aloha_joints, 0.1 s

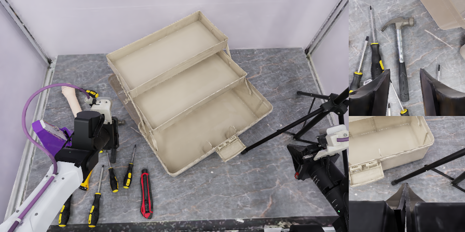R joints 0 28 40 -31 -12 -4, 229 -264 245, 92 22 -31, 24 -97 0, 0. L joints -10 77 44 -10 -3 -4, 346 249 97, 71 -8 -70, -9 -100 2, 38. Camera 28 37 842, 45 0 -89, -3 -100 -1
[-0.181, 1.352, 0.764, -0.180, -0.057, -0.062, 0.43, 0.005, 0.484, 0.706, -0.542, -0.212, -0.065, 0.00]

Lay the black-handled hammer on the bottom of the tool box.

[-0.198, 1.346, 0.727, -0.126, -0.138, -0.101, 0.43, 0.005, 0.484, 0.706, -0.542, -0.212, -0.065, 0.00]
